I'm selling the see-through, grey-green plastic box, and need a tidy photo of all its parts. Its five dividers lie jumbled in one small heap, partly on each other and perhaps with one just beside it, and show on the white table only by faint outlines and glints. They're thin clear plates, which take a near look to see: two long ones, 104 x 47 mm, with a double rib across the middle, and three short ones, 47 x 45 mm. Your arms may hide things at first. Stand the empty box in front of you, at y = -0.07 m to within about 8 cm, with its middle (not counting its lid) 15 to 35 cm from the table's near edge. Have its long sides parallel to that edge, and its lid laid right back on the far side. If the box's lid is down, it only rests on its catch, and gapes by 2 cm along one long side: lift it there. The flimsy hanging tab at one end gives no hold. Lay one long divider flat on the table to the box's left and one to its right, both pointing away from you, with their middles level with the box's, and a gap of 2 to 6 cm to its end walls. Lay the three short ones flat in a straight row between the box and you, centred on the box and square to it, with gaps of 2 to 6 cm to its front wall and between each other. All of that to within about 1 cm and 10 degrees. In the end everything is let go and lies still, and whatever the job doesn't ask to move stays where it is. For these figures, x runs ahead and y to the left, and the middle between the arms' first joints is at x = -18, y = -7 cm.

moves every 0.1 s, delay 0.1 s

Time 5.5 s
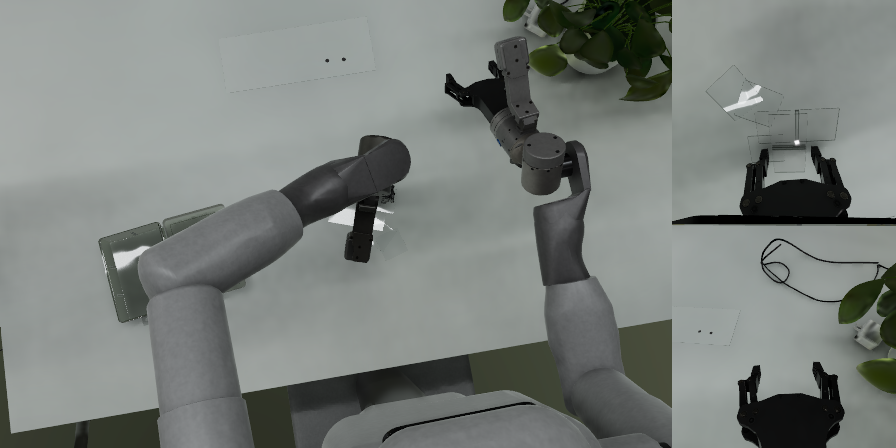C583 R561756350474558578595502530073e594718219 L516781297500600500401500515058e459674254

L501504498
L501503498e500508497
L500502498e499507497
L501501498
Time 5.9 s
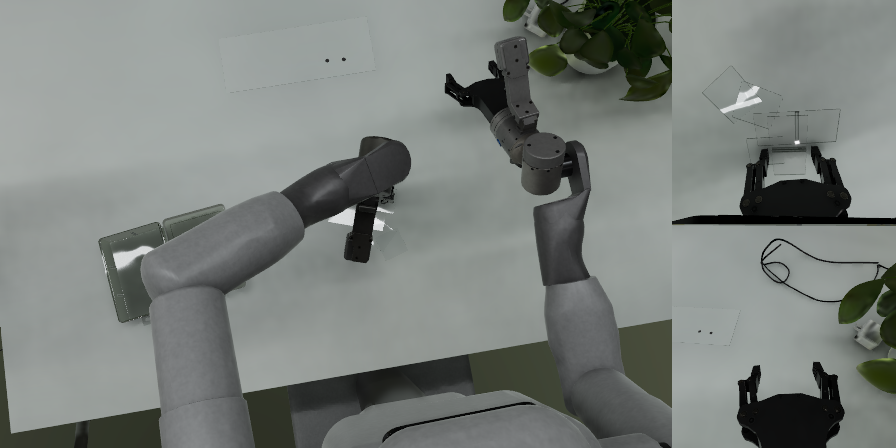C583 R561756350474558578595502530073e594718219 L516782297500600500401500516058e460676253

hold
hold
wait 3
L500500500500500500479
L500500500500500500479
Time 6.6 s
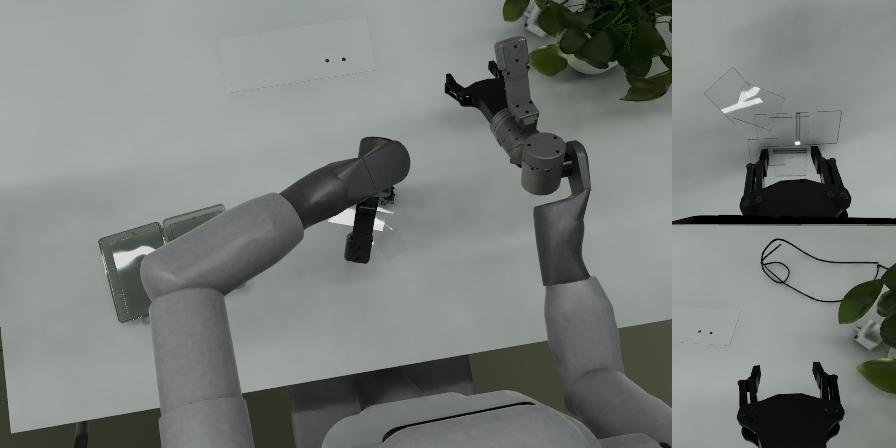C583 R561756350474558578595502530073e594718219 L516782296500600500401500516051e459676253

L500500500500500500486
L500500500500500500492
L500500500500500500492
L500500500500500500492
L500487500
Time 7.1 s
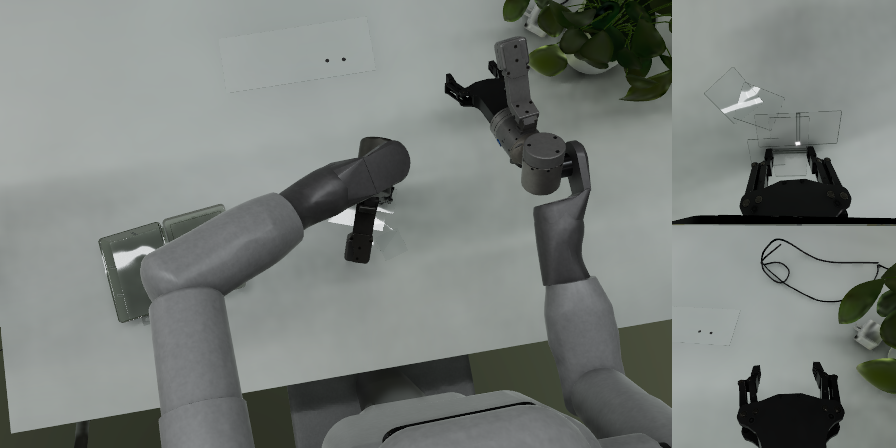C583 R561756350474558578595502530073e594718219 L516782296500600500401500516046e459675253

L500475500
L501470503
L501472503
L501483502
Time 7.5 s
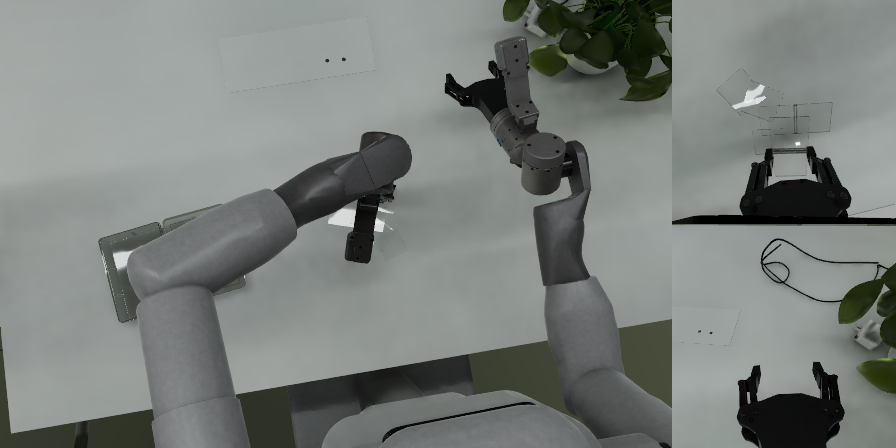C583 R561756350474558578595502530073e594718219 L516772296500600499401500516046e456672254

L501493503
hold
hold
L488500495500497500490
L476500489500495500490
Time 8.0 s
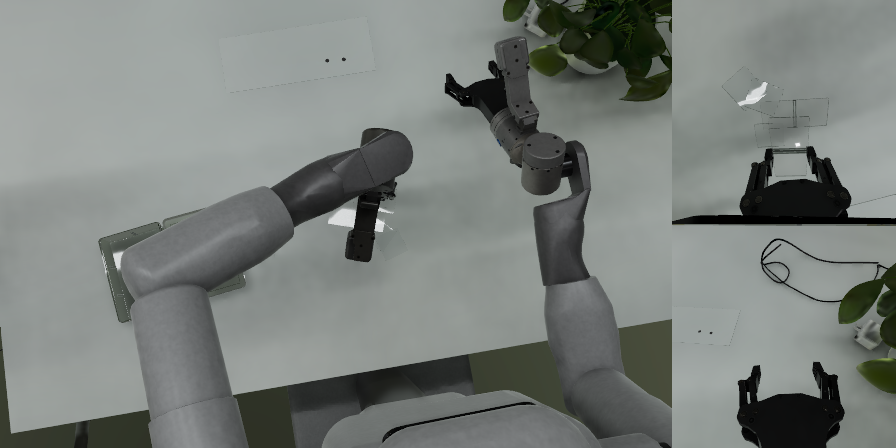C583 R561756350474558578595502530073e594718219 L515771295501600500401501514046e452670252

L461501482500492501490
L453501477500491501490
L449501475500490500490
L448501475500490500490
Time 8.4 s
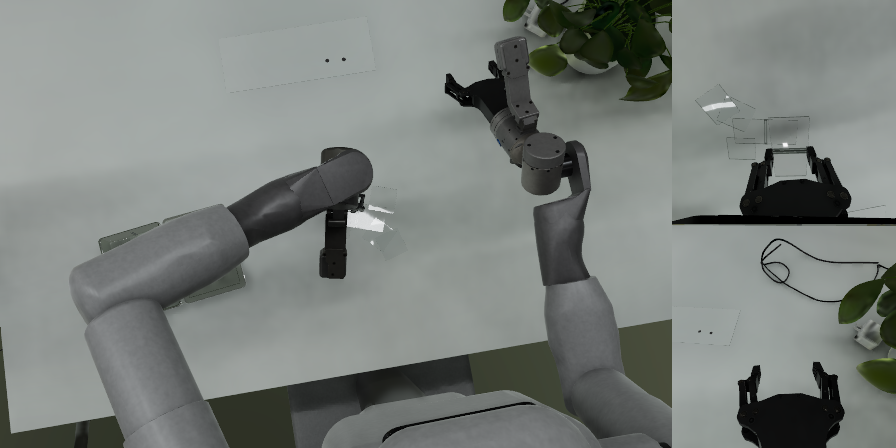C583 R561756350474558578595502530073e594718219 L497771288500600500400500501046e438669245

L449501474500490500490
L449501474500490500490
L456507477499491500490
L462512481499492500490
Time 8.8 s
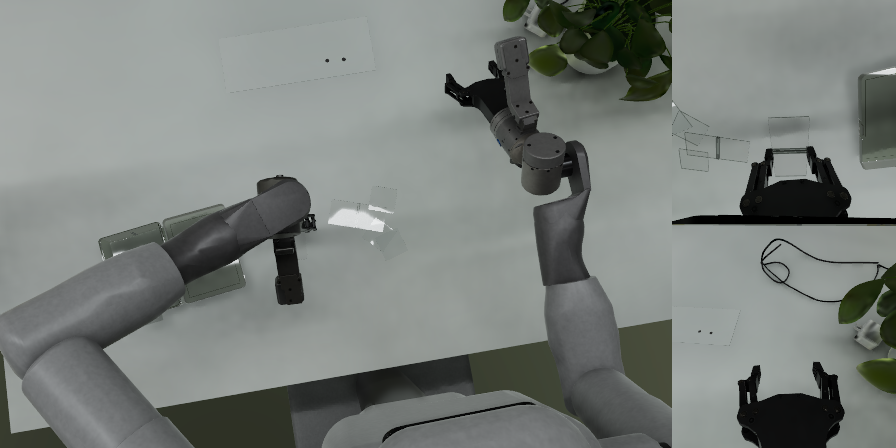C583 R561756350474558578595502530073e594718219 L477772278500600500401500487046e423667235

L480518488499496500490
L493523493
L500520497
L500515498
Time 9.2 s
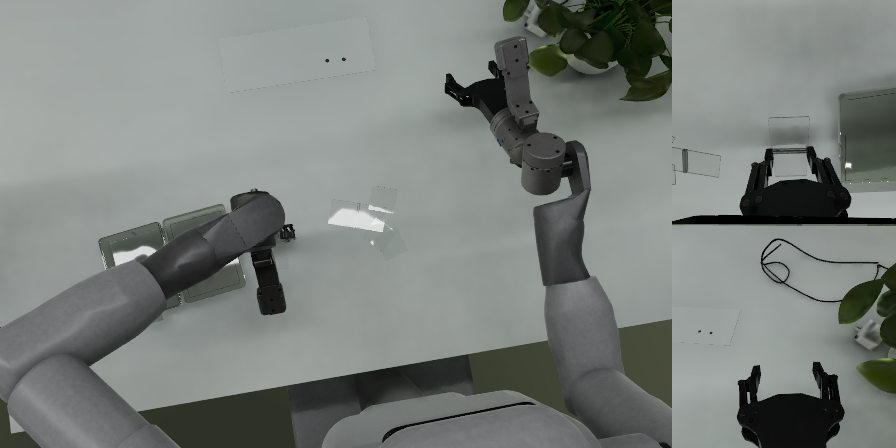C583 R561756350474558578595502530073e594718219 L472779275500600500401500484046e420668231

L500508499
L500503499
hold
hold
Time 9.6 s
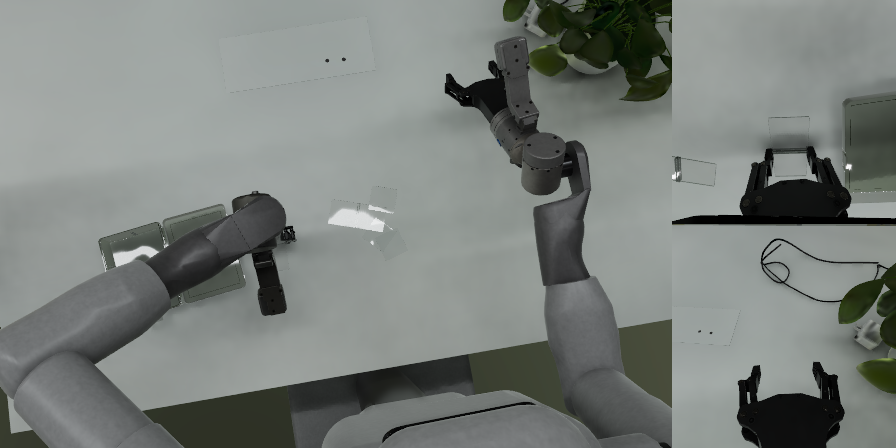C583 R561756350474558578595502530073e594718219 L472781275500600500401500484046e421669231

hold
L500499499
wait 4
L500500500501500500514
L500500500500500500512
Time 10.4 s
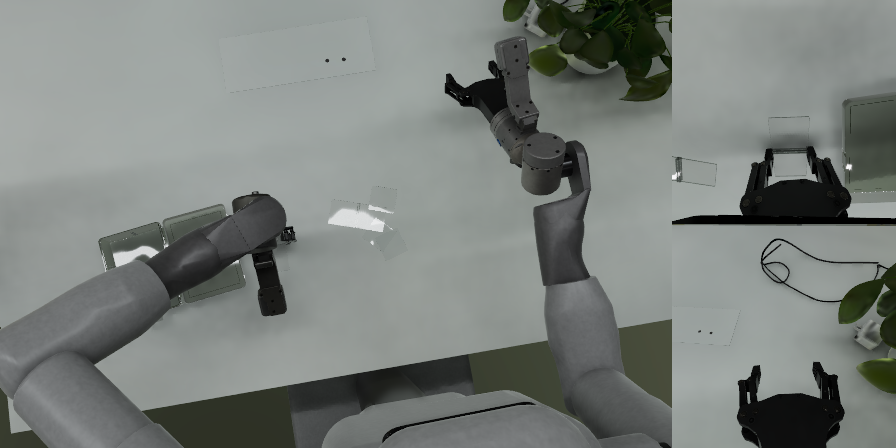C583 R561756350474558578595502530073e594718219 L472781275500600500401500484048e421669231

L504485500500500500509
L507470500
L531474501501496499500
L551487500501492499500
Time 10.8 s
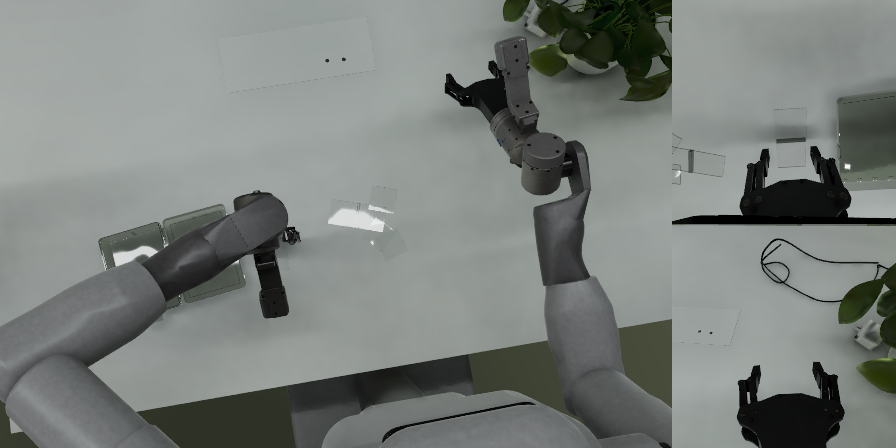C583 R561756350474558578595502530073e594718219 L474774274499600499402499482057e421667232

L566497496501493499500
L567501495500493499500
L568502494499493499500
L567502495500492500500e548510529
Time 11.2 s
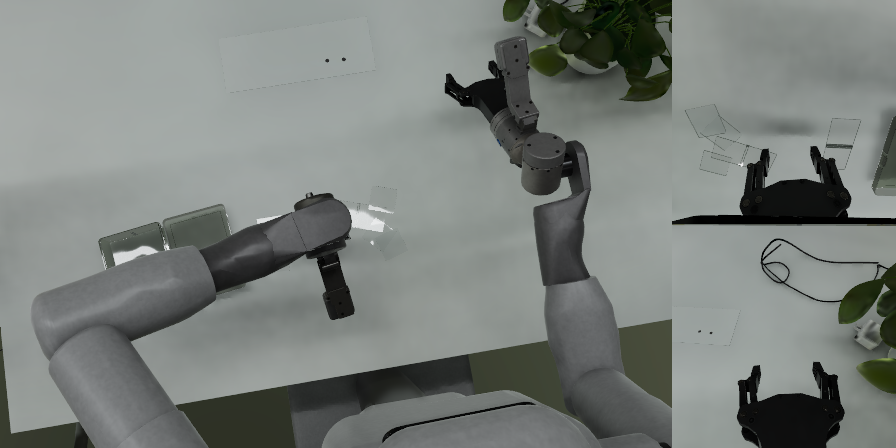C583 R561756350474558578595502530073e594718219 L501773273499600500405499468057e435673242

L565502495500492499500e551506527
L560502497501493500500
L545502499501495500500
L534501496500497499500
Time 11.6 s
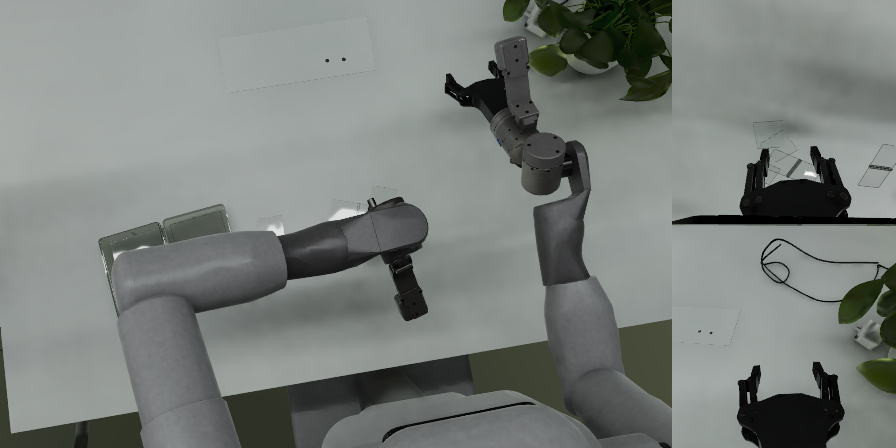C583 R561756350474558578595502530073e594718219 L523773272500600500409500459057e451676250

L515501499e516495507
L506500499e508492506
L499500503
L501500501
